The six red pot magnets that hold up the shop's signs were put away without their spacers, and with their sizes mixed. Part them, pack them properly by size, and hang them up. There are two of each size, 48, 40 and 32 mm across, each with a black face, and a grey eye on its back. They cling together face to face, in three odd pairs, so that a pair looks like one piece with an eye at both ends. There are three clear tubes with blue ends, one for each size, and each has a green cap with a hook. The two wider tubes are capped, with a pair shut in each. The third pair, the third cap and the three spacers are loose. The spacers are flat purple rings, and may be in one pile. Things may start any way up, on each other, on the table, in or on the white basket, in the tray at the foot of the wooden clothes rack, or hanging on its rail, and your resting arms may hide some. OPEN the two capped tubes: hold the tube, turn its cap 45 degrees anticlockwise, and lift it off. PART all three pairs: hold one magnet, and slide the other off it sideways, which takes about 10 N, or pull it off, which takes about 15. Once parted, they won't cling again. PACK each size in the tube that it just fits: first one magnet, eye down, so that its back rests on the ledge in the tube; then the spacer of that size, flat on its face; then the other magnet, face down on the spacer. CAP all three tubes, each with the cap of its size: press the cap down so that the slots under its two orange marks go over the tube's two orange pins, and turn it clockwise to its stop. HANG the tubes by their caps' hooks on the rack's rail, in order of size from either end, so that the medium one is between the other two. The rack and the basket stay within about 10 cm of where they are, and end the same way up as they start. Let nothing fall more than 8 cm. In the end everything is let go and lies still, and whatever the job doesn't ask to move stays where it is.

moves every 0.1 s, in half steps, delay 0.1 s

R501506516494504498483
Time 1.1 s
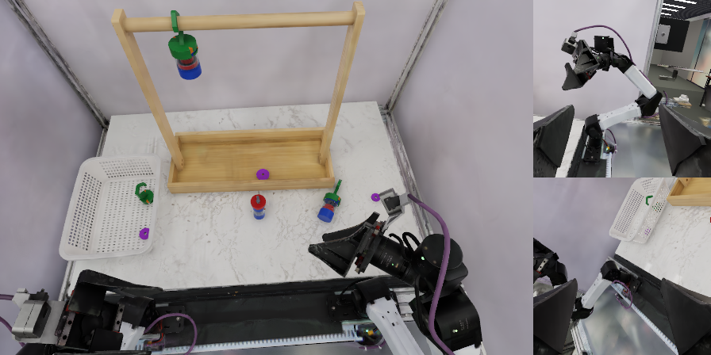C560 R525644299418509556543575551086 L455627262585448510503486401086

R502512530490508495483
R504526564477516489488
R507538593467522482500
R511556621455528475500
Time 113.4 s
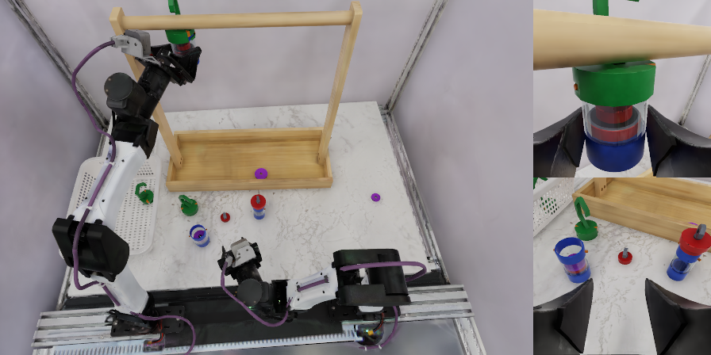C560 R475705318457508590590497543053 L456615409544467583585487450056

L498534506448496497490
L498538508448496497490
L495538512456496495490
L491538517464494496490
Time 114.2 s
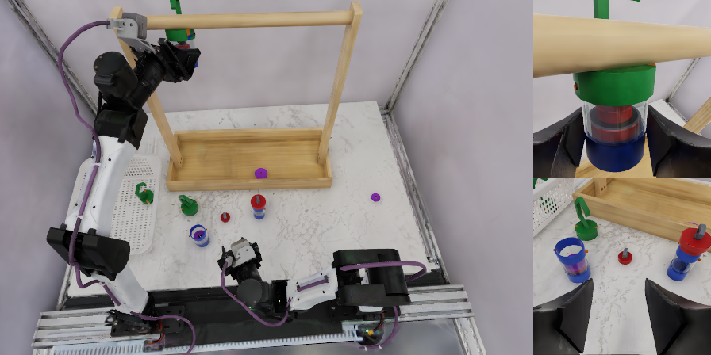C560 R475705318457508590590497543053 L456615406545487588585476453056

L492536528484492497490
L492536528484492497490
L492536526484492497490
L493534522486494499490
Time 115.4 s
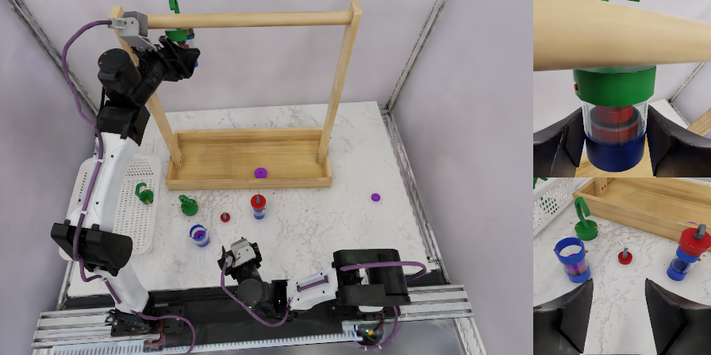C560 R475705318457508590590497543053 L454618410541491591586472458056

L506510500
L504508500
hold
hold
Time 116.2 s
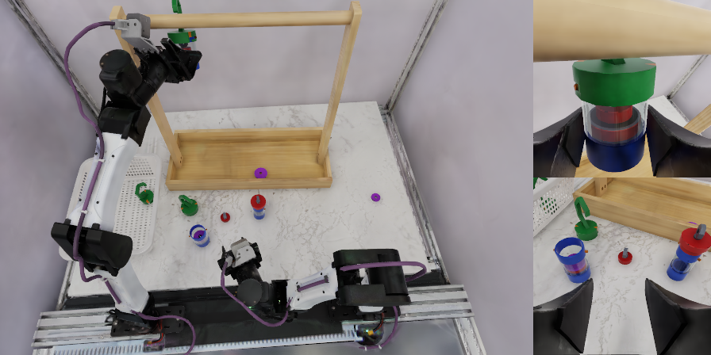C560 R475705318457508590590497543053 L455620410543492590586472457056

R508502504498500496486 L500500502
R516504509496502494486 L500500504500498500490
R531498514493502490489 L500504504
R543492519489504489500 L498506506
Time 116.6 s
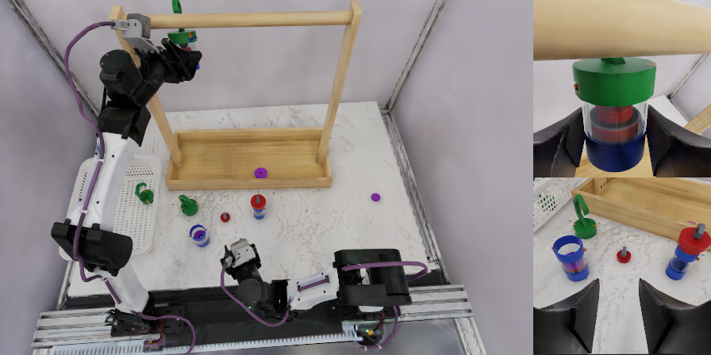C560 R476705318457509590590495543040 L455620410543492590586472457056

R557484525483504489500 L498514508
R568484532479506487500 L496518506
R572488532475508484500 L500520500506498496490
R572490528471508484500 L501516490510500497490
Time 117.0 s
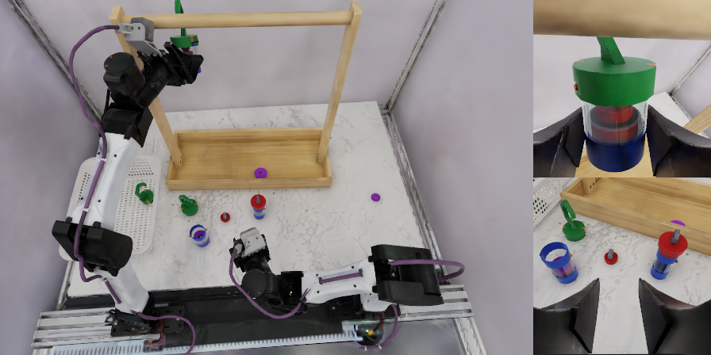C560 R485699322461516590591497540040 L455627412543496590586471458056

R569486526467508488500 L499510478516500497490
R569482526463508490500 L494486464524498495490
R577480525456512491500 L493464442532498494490
R581478523452512493500 L492452429536498494490
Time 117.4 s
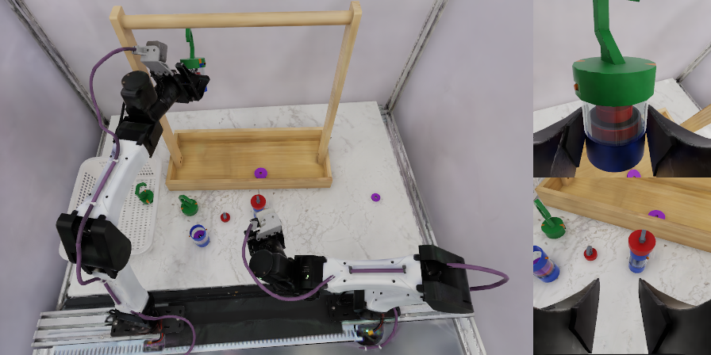C560 R495693328466530589594502535040 L456645412543502590586470460056

R587476521446516497500 L496450406532498494490
R595474520440518500500 L498454390528498494490
R599466518431522508500 L501450380522498495490
R601460516427526514500 L503442380520498495490
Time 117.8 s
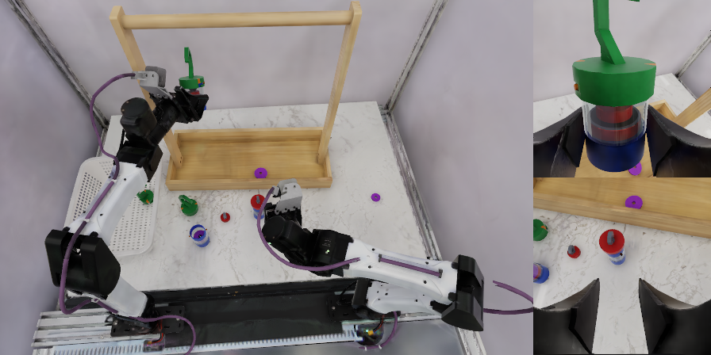C560 R508684335475549584597512522040 L455650398543498590586471458056

R601456514423530521500 L500432404520498495490
R598456510420532529500 L498434424518496495490
R591460511420534535500 L505454456516496499490
R586462511422536539500 L513480477512498501490
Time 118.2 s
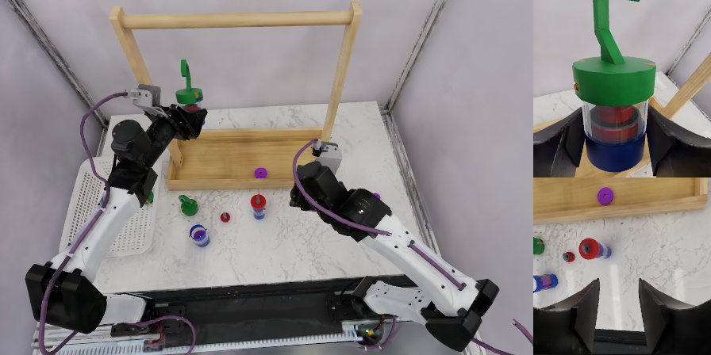C560 R526672343483569570595530493040 L456643386544492589585473455056

R572464510432534540500 L539512486508502506490
R560464510442532539500 L557534489507504510490
R540474506458522532500 L583556489505508516490
R528480508471518524500 L599576492505512518490
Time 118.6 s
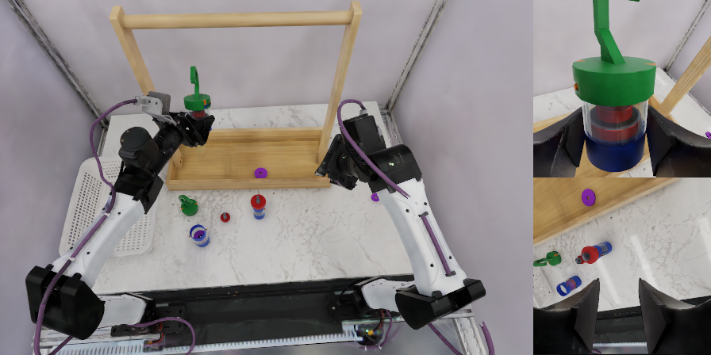C560 R539664350483582555584541464040 L464649383549494587584478451056

R510492499481508515500 L608594496501512522490
R500496494487504511500 L610606498499512522490
R496498494492500508500 L608604498501512522490
R496498498496502506500 L608596496503514522490
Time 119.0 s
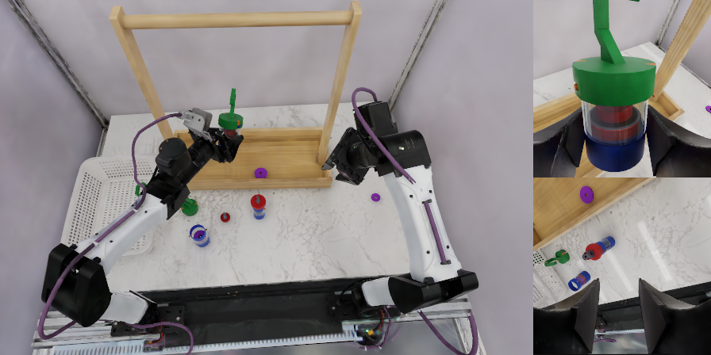C560 R540664350481585550581542459040 L483668380559505581580486442056

L606592496505514520490
R500496504 L608588496505514520490
R500496504 L613580495507514518490
R500498504 L615570495509516517490
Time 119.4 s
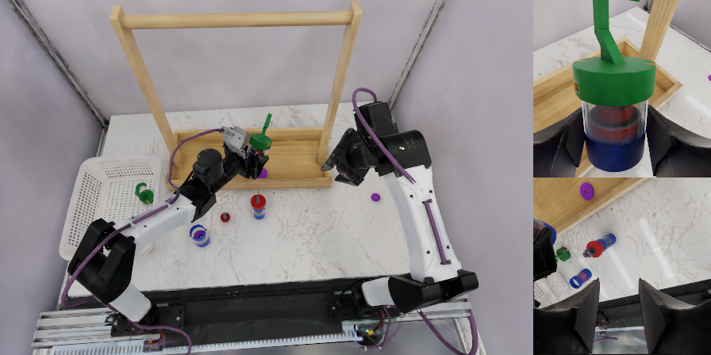C560 R540663349480584550580543458040 L500689377566517573575494434056

L613534489521520509490
L609500484534524502490
L594466467547528493490
L585444455557532485490
